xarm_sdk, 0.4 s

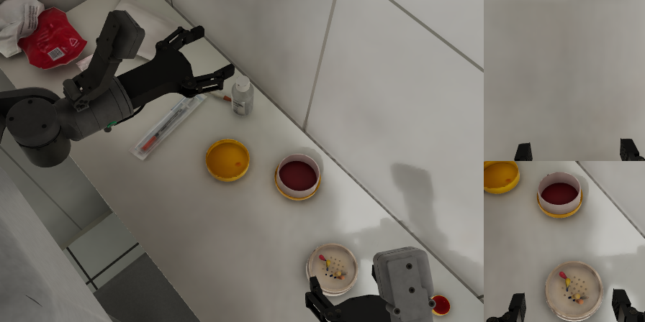R 318 -179 107, 38 69 -62, 88 -48 0, 71. L 388 171 142, 99 -10 -8, -10 -99 -2, 72. Camera 144 -191 699, 27 33 -90, 77 -64 0
right.set_servo_cartesian([318.4, -178.5, 107.4, -179.7, -52.0, 61.2])
right.set_gripper_position(837)
left.set_servo_cartesian([387.9, 170.9, 142.4, -165.5, -85.3, -20.1])
left.set_gripper_position(843)

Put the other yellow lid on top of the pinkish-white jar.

right.set_servo_cartesian([318.1, -178.3, 107.4, -179.7, -52.0, 61.2])
right.set_gripper_position(850)
left.set_servo_cartesian([367.9, 240.4, 132.3, -187.3, -89.8, 8.5])
left.set_gripper_position(850)
